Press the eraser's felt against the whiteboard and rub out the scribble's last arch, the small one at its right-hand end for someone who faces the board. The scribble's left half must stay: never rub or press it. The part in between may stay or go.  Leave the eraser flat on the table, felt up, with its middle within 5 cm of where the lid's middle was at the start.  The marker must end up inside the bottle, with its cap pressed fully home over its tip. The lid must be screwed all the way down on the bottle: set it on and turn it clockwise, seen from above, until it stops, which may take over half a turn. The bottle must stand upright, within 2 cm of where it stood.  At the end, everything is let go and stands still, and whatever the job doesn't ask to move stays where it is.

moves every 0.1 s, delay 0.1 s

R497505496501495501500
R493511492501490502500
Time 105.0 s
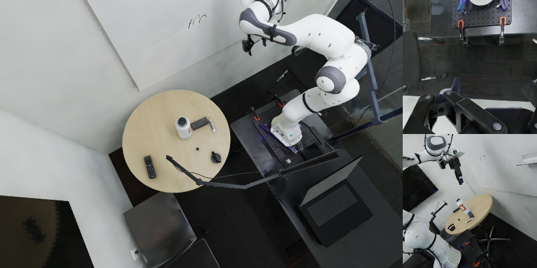C573 R583737442536592484416524452087e638666365

R484526481503476504500
R478538471504465507500
R473551458505452509500
R472558450506444511500
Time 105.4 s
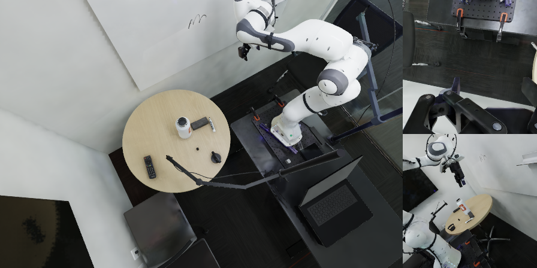C573 R575744438534594493428521433087e639666362

R472563446505439513500
R474564446503438514500
R474564447500437515500
R473564447497437515500
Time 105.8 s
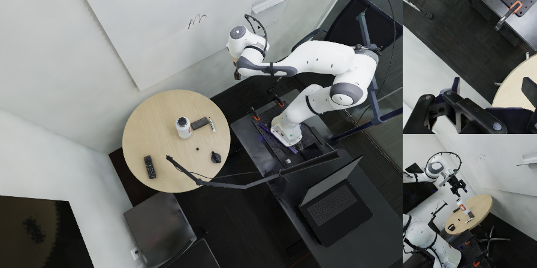C573 R562764423520597512477517404087e647667355

R471564448494437514500
R469563449492436513500
R466564449489435511500
R462566448488434509500
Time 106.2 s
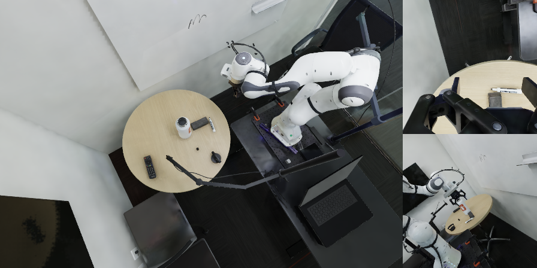C573 R551783406497599512540512409087e650667356

R459569449487435506500
R457570451486435503500
R455571453486435500500
R451572454487434499500
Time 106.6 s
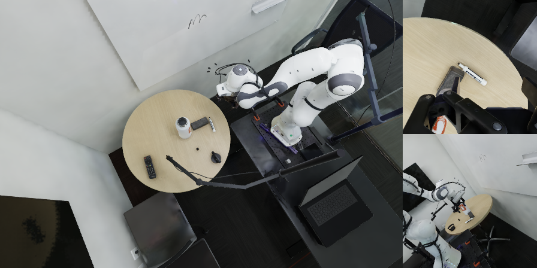C573 R541802389489599493587506452087e637666366

R450569457488438498500
R452568460489443497500
R463559468491458497500
R472548475492470497500
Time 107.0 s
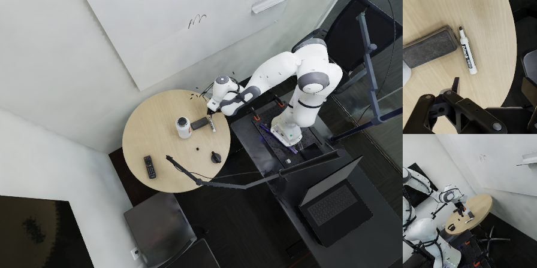C573 R530820376500598479600502510087e611672371

R483533484494483498500
R490522490496491499500
R494511494497496500500
R496505495497498500500
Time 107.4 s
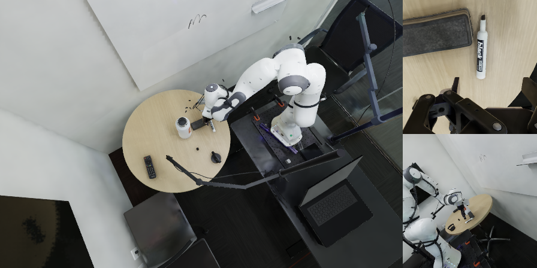C573 R526832371507597476596500528087e596680373

R497501497
R497499497
R497499498
R498498498
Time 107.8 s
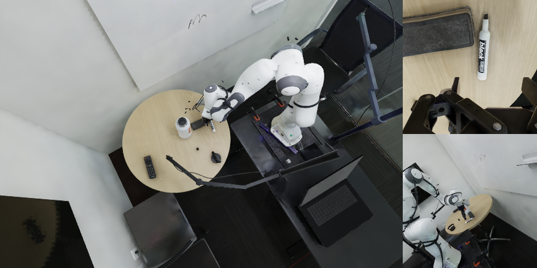C573 R526833371508597476596500529087e595681374

R498499498
R498499498
R498499499
hold
hold
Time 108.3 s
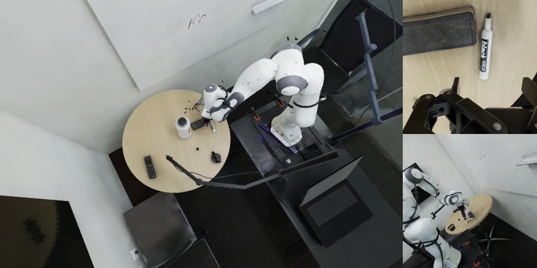C573 R525833370507596475596501529087e595681374

hold
hold
hold
hold
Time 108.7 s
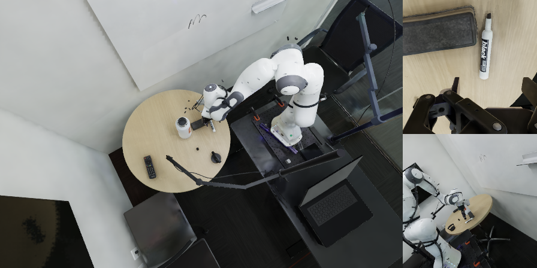C573 R525833370507596474596501530087e594681374

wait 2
R501503499
R501506498
R501514496
R501521495
R500528494
R499532494501499502500
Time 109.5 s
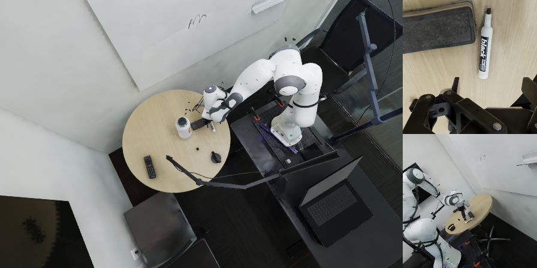C573 R526836368509596473596500530087e593682374

R498530496
R498525497
R496517500
R496511501
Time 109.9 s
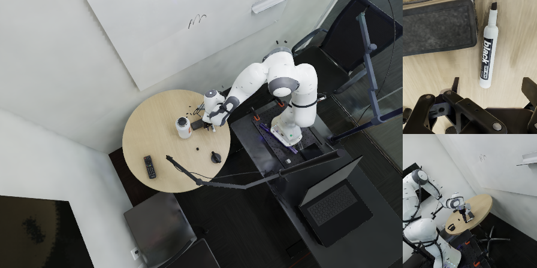C573 R527844366509596473595500531087e588686375

R495506502502500502460
R496504502502500502460
R496502502502500502460
R497502502502500502460
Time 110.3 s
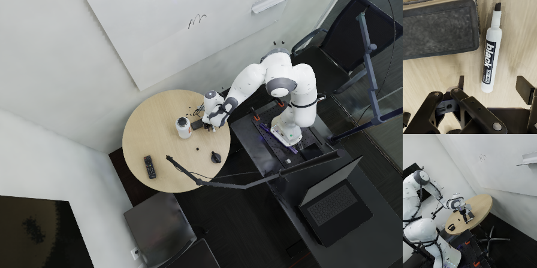C573 R527846366509596473595500531070e586688375

R497502502502500502460
R498502502502500502460
R499502502501500501460
R501501501501500501462
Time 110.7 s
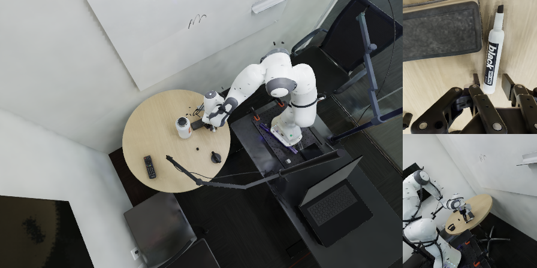C573 R526846366508596473595501530033e586688375

R501501501501500500472
R501500501501500500481
R502500500501500500482
R502500500501500500483
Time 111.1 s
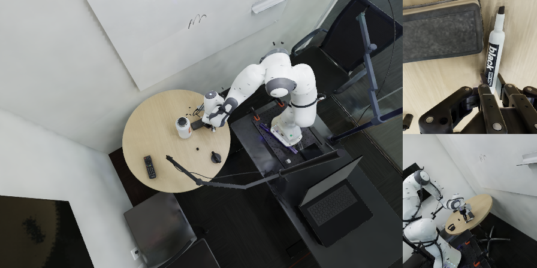C573 R525847366507596474595501530017e586688375

R502497500500500500483
R502494500
R502483497
R502472494
R503462482
R505454470
R507466457
R509481449
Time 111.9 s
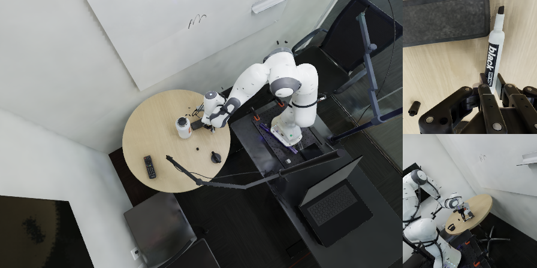C573 R524840362505596474595503531017e589685373

R510503455
R508521465
R504526482
R501527493
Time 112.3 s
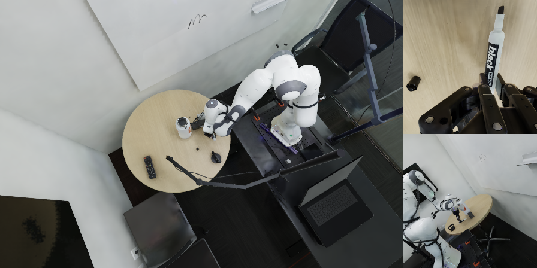C573 R526840348507596474595502532017e590684369

R498519499
R495511500
R493504499
R492500499
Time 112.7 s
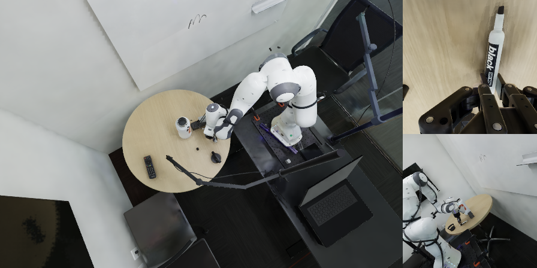C573 R528846347507596475595501532017e586687369

R493498499500502500523
R494498499500502500523
R495498499500502500523
R496499499500501499514
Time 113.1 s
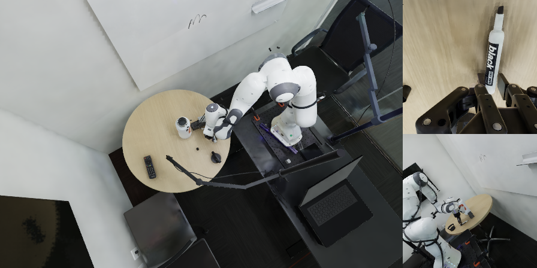C573 R527846347507596475595501531030e586688369

R497497499500501499508
R499495499
R499487505497500498512
R499479511494499497509
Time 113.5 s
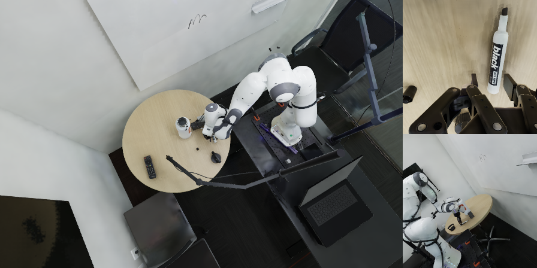C573 R525845347506597474595502530043e586687370

R495470527487499494526
R490461540481499493519
R487461548476499493531
R485465549474499494523
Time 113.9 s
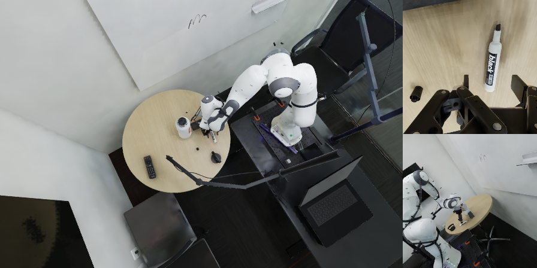C573 R523839354512593464596499529067e587687376

R489479531479498496515
R492494512484498497507
R497507493489497499500
R500513481492497499500
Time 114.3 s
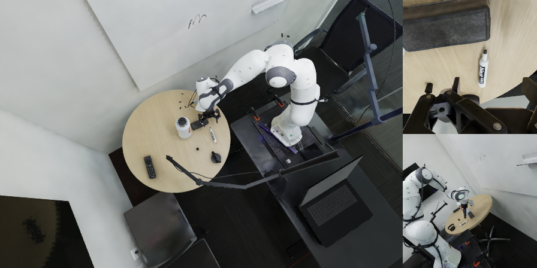C573 R520833368515585449596499528087e589688386

R501511481494497500500
R500506487496498501500
R499502493497499502500
R498500496497499502500
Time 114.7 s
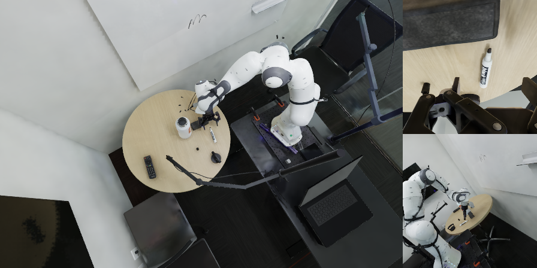C573 R521836364518582446596498529087e586691388

R498499497498499502500
R498499497498499502500
R498499497498499502500
R499499497498499502500
R499500498
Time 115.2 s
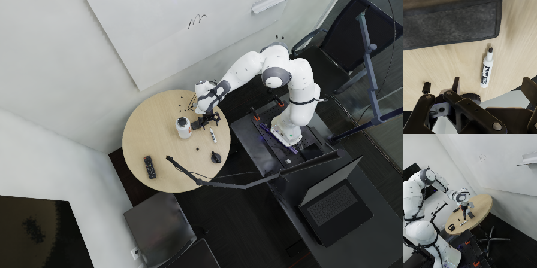C573 R521836363517582445596499529087e586691388

hold
hold
hold
hold
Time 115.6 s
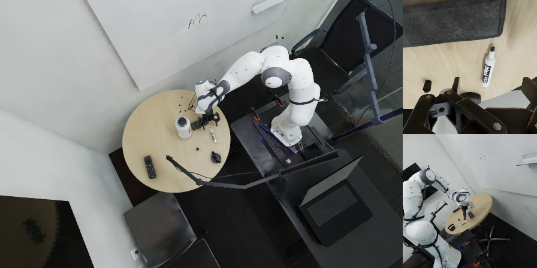C573 R521836363517581444595501530087e586691388

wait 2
R501502499
R502504498
R505510494
R507515490500499500500
R509520487
R510522486
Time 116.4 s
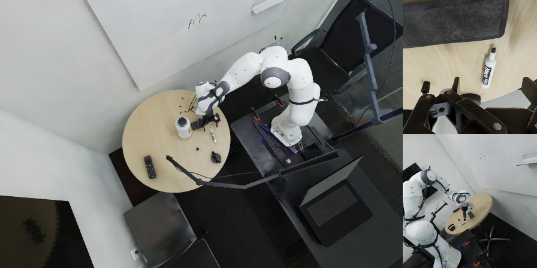C573 R521838361517581444595501530087e585693388

R509520487
R508517490
R506511493
R504507496e500503505
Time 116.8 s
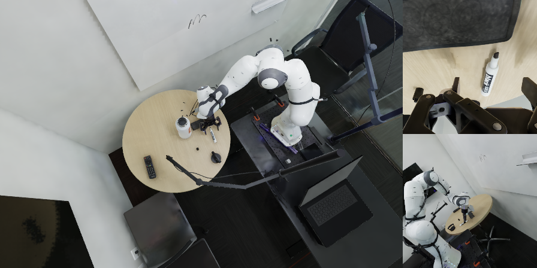C573 R523844357518581444595501531087e582695388

R503503498501499500460e501501506
R503501499501499500460
R504501502501499500460
R504501504502500500460
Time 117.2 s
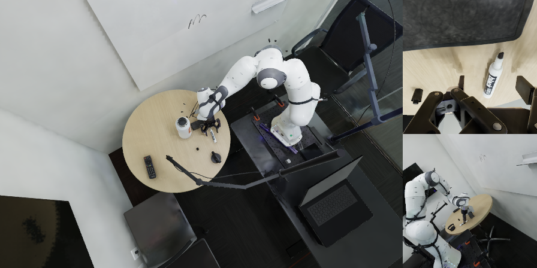C573 R523845355517581443595502531069e581696389

R504501504502499500460
R505501504502499499460
R505500503502499499460
R503500502501500499463
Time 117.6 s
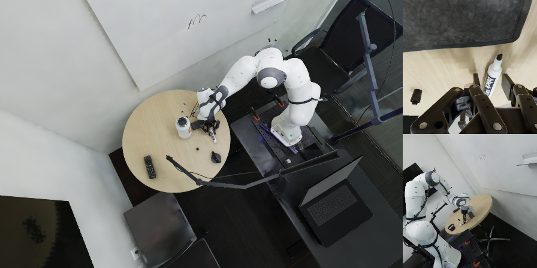C573 R524846356517581444595502532032e582697390

R502499501501501499472
R501499500501501499481
R500499500501501499483
R500499500500500500483
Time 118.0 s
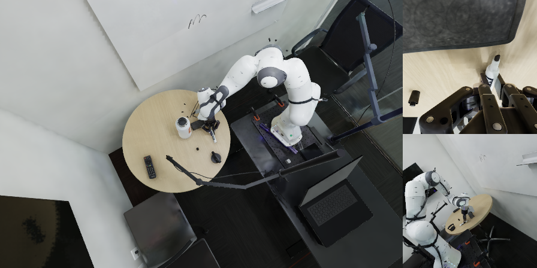C573 R524846356518581444595501531016e582696390

R500494500500500500483
R500490501
R500481502505501502490
R501472504510502503490
R503464507521504507490
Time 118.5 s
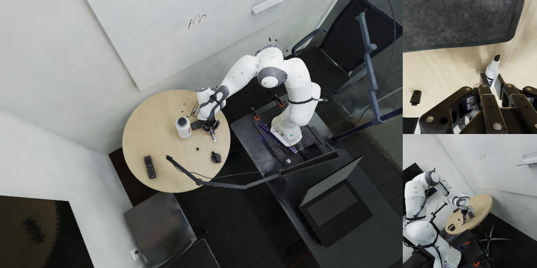C573 R524845357517582446595501530016e583695389

R506458509532506509490
R509457509540507511490
R512458509543508511490
R512465506532506509490
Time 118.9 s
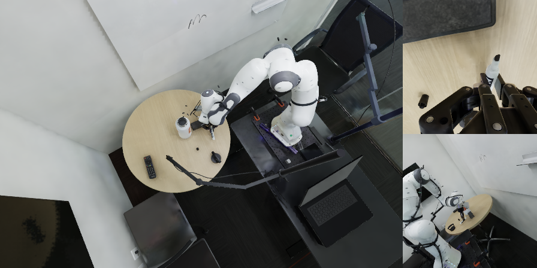C573 R522837360507596473597500525016e591685378

R511468508530507509490
R509473513528507507490
R505478516524507507490
R504478512526508506490
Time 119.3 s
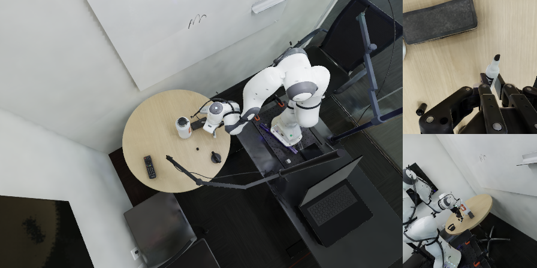C573 R525830362499600506598499520016e600677365

R502481510521507505490
R503477513529508505490
R502479516538510505490
R499479518547511506490
